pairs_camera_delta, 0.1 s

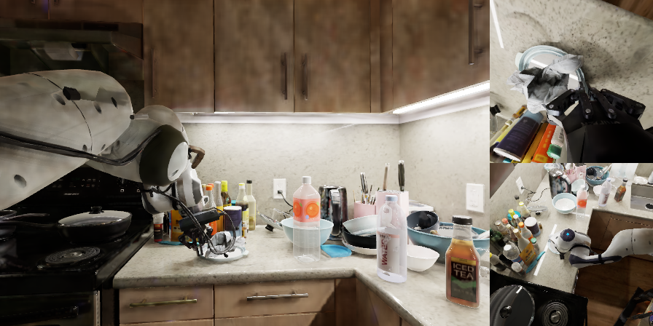R -171 335 947, 14 96 23, -90 22 -38, 10. Camera 360, -1 -100 0

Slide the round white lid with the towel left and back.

position x=+38 y=+2 z=-12 rotation rx=-0.2 ry=-1.5 rz=+0.4 grip=-10
